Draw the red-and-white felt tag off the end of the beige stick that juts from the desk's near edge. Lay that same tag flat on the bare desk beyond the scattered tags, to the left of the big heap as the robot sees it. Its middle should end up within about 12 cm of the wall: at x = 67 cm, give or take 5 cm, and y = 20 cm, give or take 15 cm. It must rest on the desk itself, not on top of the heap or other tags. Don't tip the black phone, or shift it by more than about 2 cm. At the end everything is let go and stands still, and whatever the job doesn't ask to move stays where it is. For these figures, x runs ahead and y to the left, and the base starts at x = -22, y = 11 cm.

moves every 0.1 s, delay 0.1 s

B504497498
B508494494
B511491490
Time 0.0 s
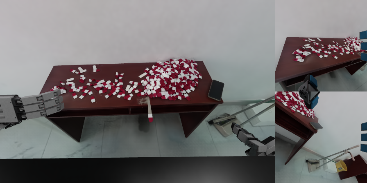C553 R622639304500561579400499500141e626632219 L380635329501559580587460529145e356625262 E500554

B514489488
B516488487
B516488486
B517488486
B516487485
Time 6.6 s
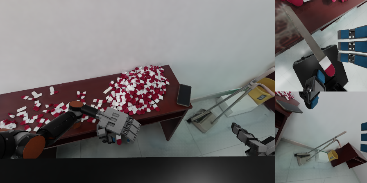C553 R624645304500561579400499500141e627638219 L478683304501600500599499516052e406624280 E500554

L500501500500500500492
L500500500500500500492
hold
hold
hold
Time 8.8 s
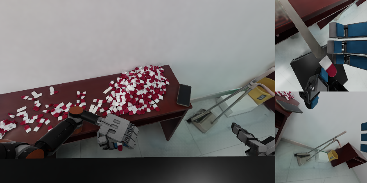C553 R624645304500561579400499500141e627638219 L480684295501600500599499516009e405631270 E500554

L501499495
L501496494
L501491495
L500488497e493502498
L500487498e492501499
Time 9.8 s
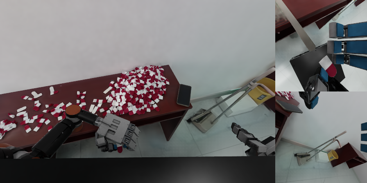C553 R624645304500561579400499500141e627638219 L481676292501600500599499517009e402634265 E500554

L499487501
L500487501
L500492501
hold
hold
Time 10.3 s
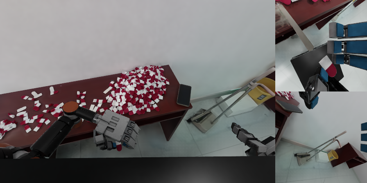C553 R624645304500561579400499500141e627638219 L481669292501600500599499516009e402634265 E500554

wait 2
L499500503500499500500e498500500
L495501513501494501500e492501500
L490501526503489501500e483503499
L485500535505485501500e476503499
L479497542505481501500e469503497
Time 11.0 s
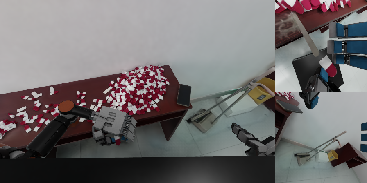C553 R624645304500561579400499500141e627638219 L478669301500600504596499529009e396634265 E500554

L473492545505480500500e465502497
L469487545506479499500e462500496
L467482543505479498500e460498495
L466478538504481497500e461495496
L467476533504482497500e462493496
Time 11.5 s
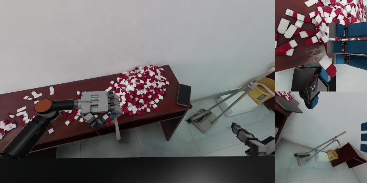C554 R624645304500561579400499500141e627638219 L464663324499599512578494562009e378635263 E500554

L469476527502484497500e465492495
L473477520501487497500e470491496
L478480515501490497500e475492496
L484486509501493497500e482493497
L491492504500496499500e489496498
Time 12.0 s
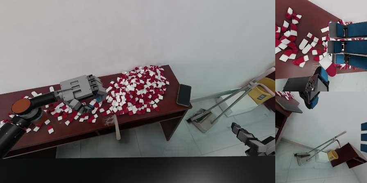C554 R624645304500561579400499500141e627638219 L448649338501599516557486581009e360631261 E500554

L497498501e497498500
hold
hold
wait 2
L499500503500498500500e501501499
L498503510499495500500e504502500
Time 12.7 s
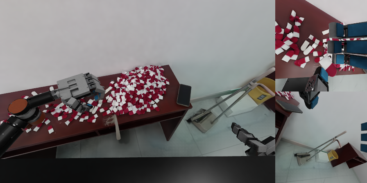C554 R624645304500561579400499500141e627638219 L446648340501599516553486583009e358630261 E500554

L498507519497491499500e508502502
L496511528496487499500e511503504
L494514534495484499500e514504505
L492516539494481499500e518504506
L489518540494479499500e520504506
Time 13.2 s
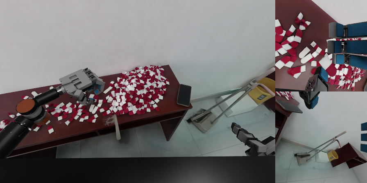C554 R624645304500561579400499500141e627638219 L443653352500599510534491593009e363631262 E500554

L486519540495477499500e521504506
L485521539495476499500e523503507
L485521536495476499500e525502507
L484519531496476499500e526501507
L483517527497477499500e525500506
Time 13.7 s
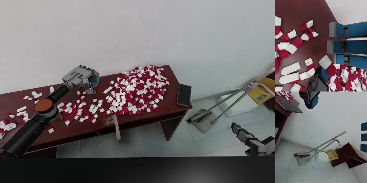C553 R624645304500561579400499500141e627638219 L433665376500600498484502599009e376633266 E500554

L484516522498477499500e522498508
L486512517499479501500e523498507
L489510512500482501500e523497506
L492507509501484500500e522497504
L492504506501486501500e520497504
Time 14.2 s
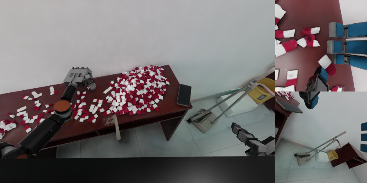C553 R624645304500561579400499500141e627638219 L425673386501600497445504584009e389633269 E500554

L494501504502488501500e516497503
L496500502502491501500e513497503
L498500501501494501500e510498502
L500499500501496500500e506498501
Le502499501
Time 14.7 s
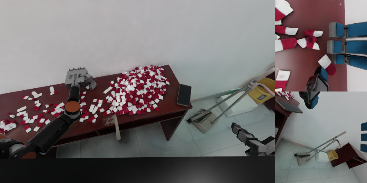C553 R624645304500561579400499500141e627638219 L422673388500600500431500572009e397631270 E500554

hold
hold
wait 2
L499505503
L499510506
L498509506
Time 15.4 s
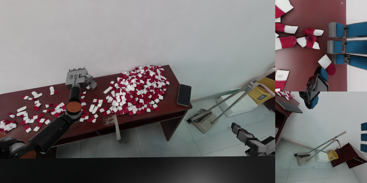C553 R624645304500561579400499500141e627638219 L422674388501600500430500572009e397631271 E500554

L498505504
L499505503
L499507503
L499507503
L499505502
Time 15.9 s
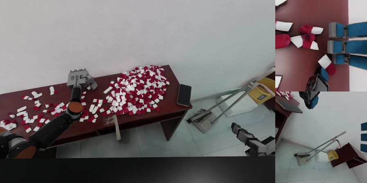C553 R624645304500561579400499500141e627638219 L421679391501600500430500572009e397628275 E500554

L500504501
L500503500
hold
L500500500500501500528
L500500500500500500528
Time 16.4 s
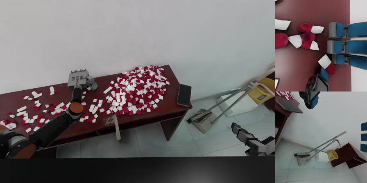C553 R624645304500561579400499500141e627638219 L421681391500600500431500572016e397628276 E500554

L500500500500500501510
hold
hold
hold
L500495500500500500506
L500490500500500500506
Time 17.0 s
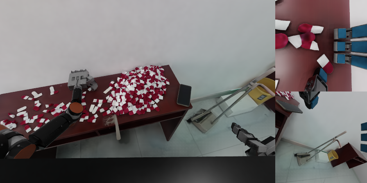C553 R624645304500561579400499500141e627638219 L421680391500600500431500572033e396628276 E500554

L500488498500500499507
L501487497500500499505
L501490497
L501495499
hold
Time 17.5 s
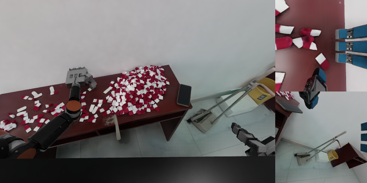C553 R624645304500561579400499500141e627638219 L421675390500600500431500572040e397630273 E500554

hold
hold
L499498499e501501499
L497493496501499501500e500503495
L494487492502497501500e499506490
L492482487502496500500e498509485
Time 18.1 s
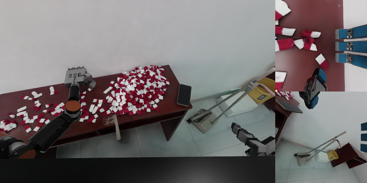C553 R624645304500561579400499500141e627638219 L421673389499600501430499571040e397631272 E500554

L489480482502496500500e497510480
L487479478502496500500e497511477
L486480474501495499500e497511476
L486482470499496499500e496510476
L487485469498497499500e496509476
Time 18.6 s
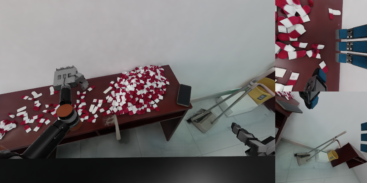C554 R624645304500561579400499500141e627638219 L413661377498600504424496565041e395636260 E500554

L489487471499497498500e497507478
L491490474498498498500e497505481
L494493480e498504486
L497496489e499502491
L499499496e500501497
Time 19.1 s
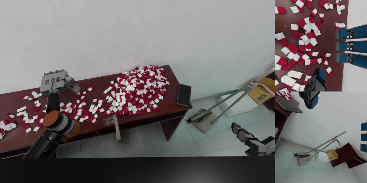C554 R624645304500561579400499500141e627638219 L408655364500600501421500562041e394640250 E500554

hold
hold
hold
hold
hold
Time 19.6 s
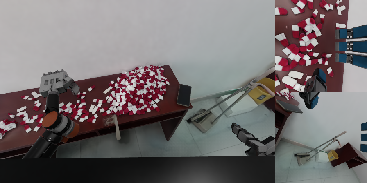C554 R624645304500561579400499500141e627638219 L407655363500600501421500562041e394640249 E500554

hold
hold
hold
hold
hold
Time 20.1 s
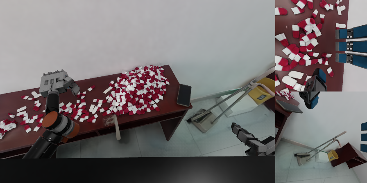C554 R624645304500561579400499500141e627638219 L408655363500600501421500562041e394640249 E500554

hold
hold
hold
hold
hold
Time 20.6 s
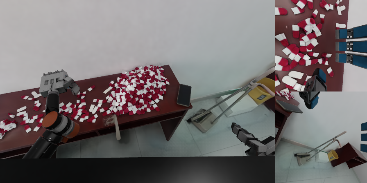C554 R624645304500561579400499500141e627638219 L408655363500600501421500562041e394640249 E500554

done
